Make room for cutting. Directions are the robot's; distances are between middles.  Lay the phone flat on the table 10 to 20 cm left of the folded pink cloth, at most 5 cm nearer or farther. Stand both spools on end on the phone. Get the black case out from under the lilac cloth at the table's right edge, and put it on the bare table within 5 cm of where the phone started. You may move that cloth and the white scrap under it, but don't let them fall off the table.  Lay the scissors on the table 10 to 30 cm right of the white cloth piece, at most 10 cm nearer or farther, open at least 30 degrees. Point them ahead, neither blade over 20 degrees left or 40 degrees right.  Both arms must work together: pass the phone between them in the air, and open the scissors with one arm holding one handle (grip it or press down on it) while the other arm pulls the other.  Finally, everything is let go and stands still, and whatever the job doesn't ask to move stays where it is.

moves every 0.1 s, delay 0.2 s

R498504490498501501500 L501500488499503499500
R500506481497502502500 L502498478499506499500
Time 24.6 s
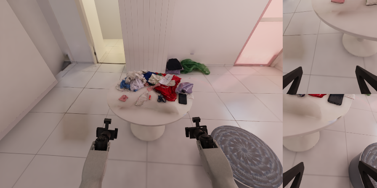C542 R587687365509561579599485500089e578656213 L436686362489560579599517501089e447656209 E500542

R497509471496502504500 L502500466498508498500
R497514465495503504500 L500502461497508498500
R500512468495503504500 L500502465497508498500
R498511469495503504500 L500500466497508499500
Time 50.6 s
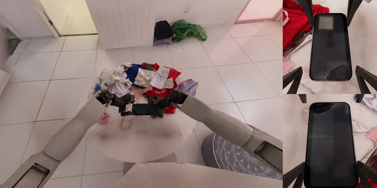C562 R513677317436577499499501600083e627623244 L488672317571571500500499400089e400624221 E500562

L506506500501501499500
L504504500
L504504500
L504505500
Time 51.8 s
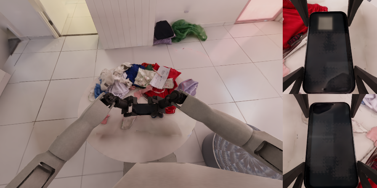C562 R513677317436577499499501600083e627623244 L491677316571570499499500400083e403626221 E500562

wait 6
R500500500500500500514
R500500500500500500507
R500500500500500500507
hold
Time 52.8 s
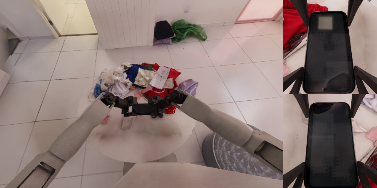C562 R513677317436577499499501600085e627623244 L491677317571570500499500400083e403626221 E500562

R502503501 L499497501
R503503501 L499497501
R502502500 L499497501
R510492500 L499497501
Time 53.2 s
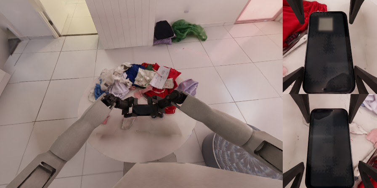C562 R512676317436576499499501600089e627623244 L492679316570571499499499400083e404626221 E500562

R517482500
R530481502500505500500
R538487504500509501500
R527497501500506501500
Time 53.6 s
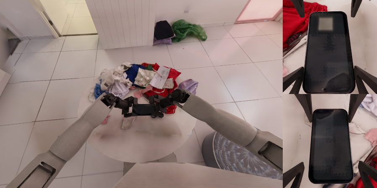C562 R515671317435576499499500600089e630621243 L492678316571571499499500400083e404626221 E500562

R527508496499508501500 L489501500500496500490
R528509497499512503500 L479501499500492500490
R527508496499511503500 L477503498500492501490
R532510498500511501473 L471508493498491502490
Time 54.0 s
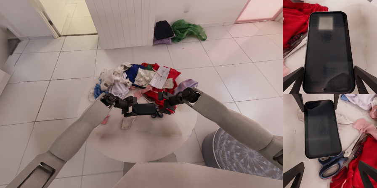C562 R526668320433574508512500599089e637618237 L490677317572570502502501400083e403625220 E500562

R531509499500512502473 L467506494498488501490
R530507500500513503485 L464504497499487500490
R534513497500513502500 L464508492499487501490
R535515497500514502500 L466510491499485501490
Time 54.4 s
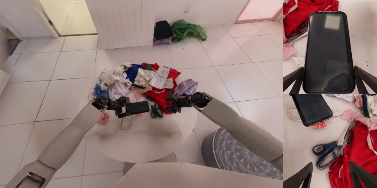C562 R537669322433572519527500596060e641617228 L480677317571570511515500401083e399623213 E500562

R530513496500512502500 L474509490498488500490
R531513496500512502500 L477510488498488500490
R533513497500513502500 L477509490499486501490
R531513498500512501500e501500474 L479506494500487501490
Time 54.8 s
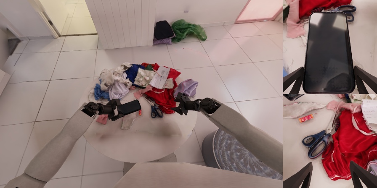C562 R551673323436569534546500589061e646615216 L466680315567570525535499406083e395620201 E500562

R531515496500512501500e499501474 L482509490498488500490
R532515498501514502500 L481508490499486499490
R527515496500512502500 L482506492500487500490
R529516496500512502500 L482509489499487500490
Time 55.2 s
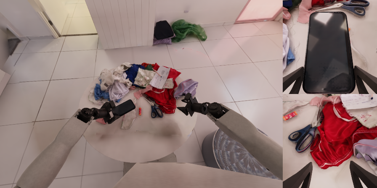C562 R562675325441567545559498581061e647614208 L458681314561571534550500413083e395619193 E500562

R532513499500513503500 L482510489498486500490
R531511501501512502500 L482507493499487500490
R528517502500512501500 L480508491499487500490
R527519506500513502500 L477507492500484499490
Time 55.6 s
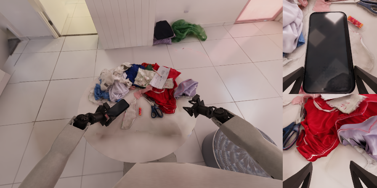C562 R575679326447564556573500568061e646614200 L449683312553571547566500425083e399619183 E500562

R518515505500510502500 L482507493500487500490
R515517511501508501500 L483510489498487500490
R514520518501509501500 L478509489499484499490
R515523522500510501500 L471508491500480500490
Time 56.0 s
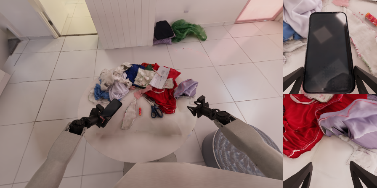C562 R586686329457562565583500555061e643617197 L438685310541571557581500441083e405621174 E500562

R511519524501508501500 L470511490499480500490
R505509516501504501500 L474511488499481499490
R501503507 L473509490500480499490
Re496503498 L470510490499479500490
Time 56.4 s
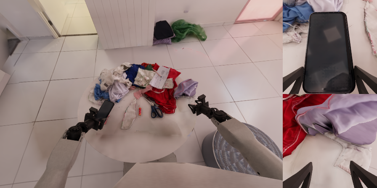C562 R592693337464562570589501545061e637622199 L427688307525571565593500463083e414623166 E500562

Re496502497 L472510490499480499490
R498502498 L473510490500480499490
R498502498 L471510490500480500490
L473511490499481500490
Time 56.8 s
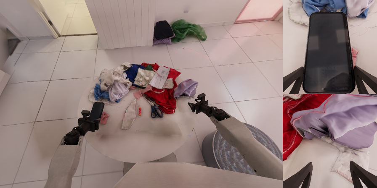C562 R592693339464561571590500544061e635624200 L416690305509571569599500487083e426627161 E500562

L474510492499482499490
L479513497500487500490
L485517499501493500490
L492517500500497500490
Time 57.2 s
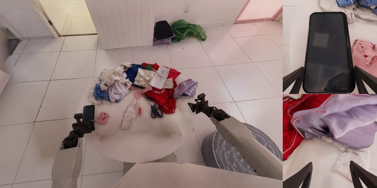C562 R592693338464561571590501544061e635624200 L403694300488572569599500517083e439631161 E500562

L494514500
L495510502
L495509502
L497508501
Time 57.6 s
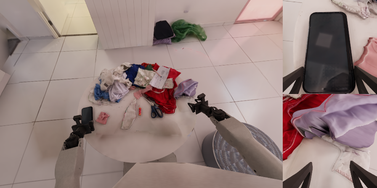C562 R592693338464561571590501544061e635624200 L399700300485572568598499522083e442633163 E500562

L497507501
L498504502
L499504502
L501506502
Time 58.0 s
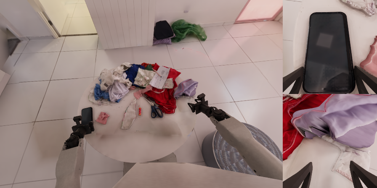C562 R592693338464561571590501545061e635624200 L398703300485572568597499523083e442634164 E500562

L501506501
L500505500
L500503499
L500503499
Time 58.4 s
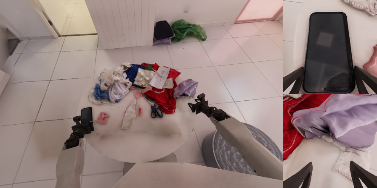C562 R592693338464561571590501545061e635624200 L397704300485571569597499523083e441634165 E500562

L501502499
L501503499
L501502499
hold
R497508506499500499500 L501501500500500500514
R493517513497500498500 L501501500500500500507
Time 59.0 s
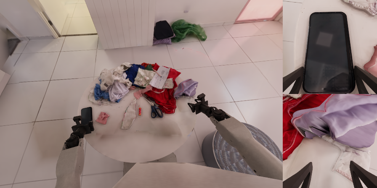C562 R592693338464561571590501545061e635624200 L397704300484571569597500522083e441634165 E500562

R492522518497500498500 L501500500500500500506
R491515525499500499500
R497507525 L499489499
R501502524 L499478499
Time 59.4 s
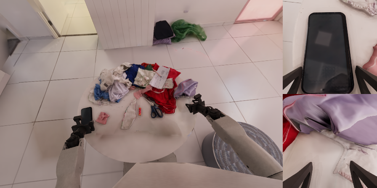C562 R590702341466565568589500545061e631627205 L397704301485571569597500522088e441634165 E500562

R502499520 L501470500
R503499517 L498471499
R501498511 L498483497
R500499510 L499495497
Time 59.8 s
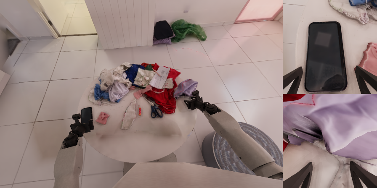C562 R590703349466565568590500544061e628629212 L398696302485571569598500521089e441633164 E500562

R500499512 L499500498
R501500515 L498502497
R501497517 L498501497
R501497513 L498501498
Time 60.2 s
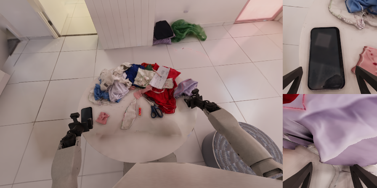C562 R590704352466565568590500544061e627629215 L398692302485570570598500521089e441633163 E500562

R500497510 L498501498
R499498509
R499499510
R499498508
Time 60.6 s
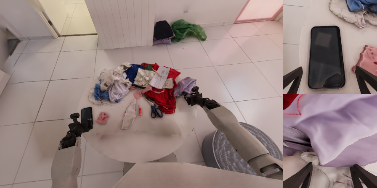C562 R590703356466565568590500544061e626630219 L398693301485571569598500521089e441633163 E500562

R499498507
R498499507
R496499508
R496498506
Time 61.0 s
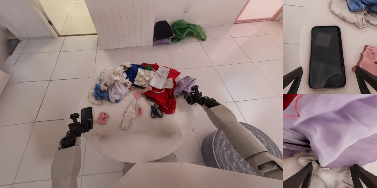C562 R590703359466565568590500544061e625630221 L398693301485571569598500521089e441633163 E500562

R498498504
R500499502
hold
R500499502
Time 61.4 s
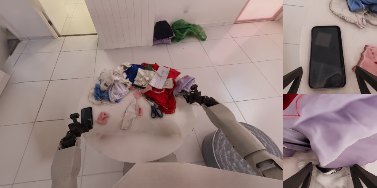C562 R589703360466565568590500544061e624630222 L398693301485571569598500521089e441633163 E500562

R500499502
R500499501
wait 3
R498499502500499500500
R495500504500498500500
R494499506500497500500
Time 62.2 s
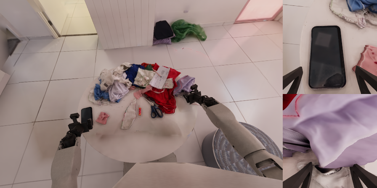C562 R589703360466565568590500544061e624630222 L398693301485571569598500521089e441633163 E500562

R495498507
R497500504
R499503501
R500504499
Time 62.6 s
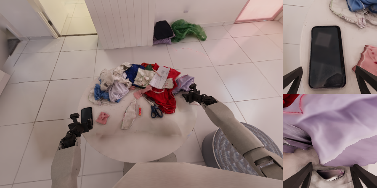C562 R588703362464565567588500547061e624630225 L398693301485571569598500521089e441633163 E500562

R499503499
R499500500500499500474
R499500500500499500474
R500500500500500500486
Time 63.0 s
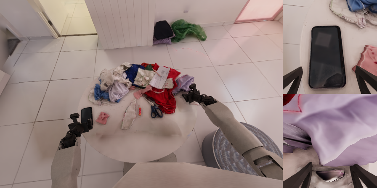C562 R587704362464565567588500547056e624630225 L398693301485571569598500521089e441633163 E500562

R500499501500500500491
R501499500500500500491
R501499500500500500491
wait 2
R499496498
R499492496
R500489492
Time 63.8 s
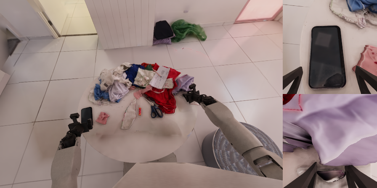C562 R587704362464565567588500548045e624630225 L398693301485571569598500521089e441633163 E500562

R502489488
R505495486
R506499488
R505499491
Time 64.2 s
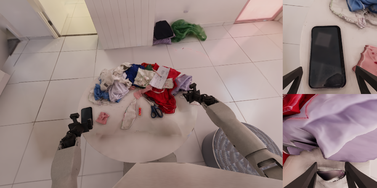C562 R586699360462565566587500549045e626630223 L398693301485571569598500521089e441633163 E500562

R504497493
R504497493
R504498495
R503499496
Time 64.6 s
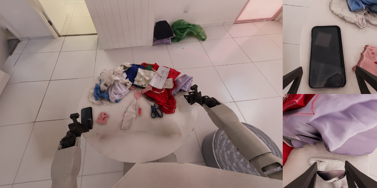C562 R587698356462565566587500549045e628629219 L398693301485571569598500521089e441633163 E500562

R502500499
R502499500
R502499500
R502500500
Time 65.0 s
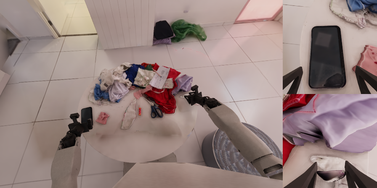C562 R587698355463565566587500549045e629628218 L398693301485571569598500521089e441633163 E500562

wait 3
R497500492499495499490 L513496504498502500460
R494501485499491499490 L526492506495504500460
R494500481498488498490 L535488510494506500461
R491503479498487498490 L540487513495507499481
R489502479498487498490 L536486512495506500500
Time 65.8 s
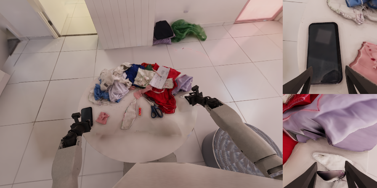C562 R587697353460566563584500554045e631627218 L403692301486575565598501520047e441633163 E500562

R494500488500492499490 L521490508497503501500
R494499487499491499490 L522490508497504500500e491500506
R491501482499489498490 L529490509495505500500e489501509
R490501479498487498490 L536488510494506500500
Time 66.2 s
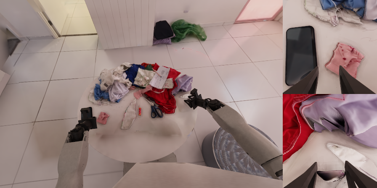C562 R585698346452568555576500565045e636623217 L415688305491579561599501513035e440634165 E500562

R494499488499491499490 L525488512498504500500
R495500489499492499490 L525489511497504500500
R492500485499490498490 L530491508495505500500e449489517
R490500482499488498490 L537489509493508499500
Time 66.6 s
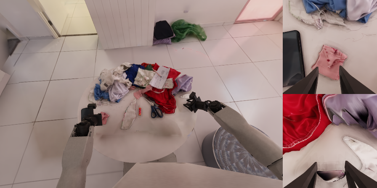C562 R582699339447571547567501575045e640620217 L425684308495582557600502506035e438634169 E500562

R494498490500492499490 L520487509496505501500e437481524
R498501495500495500490 L524485511495506502500e435480535
R497504495500495500490 L532485512494507501500e438480544
R495507493500495500490 L542485513493508500500e445481553
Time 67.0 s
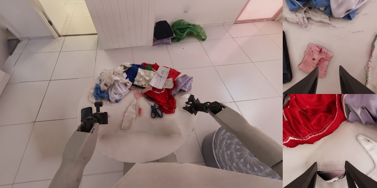C562 R580700333443572539557500582045e642618217 L435683309498586550600501502035e421630175 E500562

R497506495499497499490 L528486512495506501500e457484544
R498507498 L525485515495505502500e468488547
R498508501 L527486516494504502500
R499511501 L533486518494504501500
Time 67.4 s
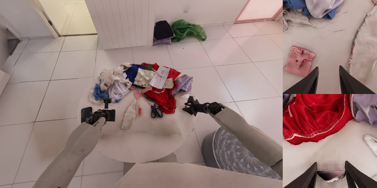C562 R578702331442573536553500585045e642618218 L448681311502591542600500495035e405625189 E500562

R496509498 L527490513496503499500e487493542
R495504498 L526494513494501500500e494496543
R497501499 L522495516493502500500
R498501499 L518495514494500501500
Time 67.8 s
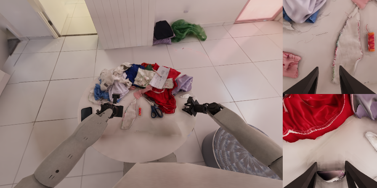C562 R579704332442573536553500585045e641618218 L460678314504594534600499490035e400624205 E500562

R498500498 L524491513493499501500e440388628
R498499497 L520492505494499501500e432387624
R498499500 L509496504494499502500e432392619
R499502500500499500515 L506496514490495505500e443377649
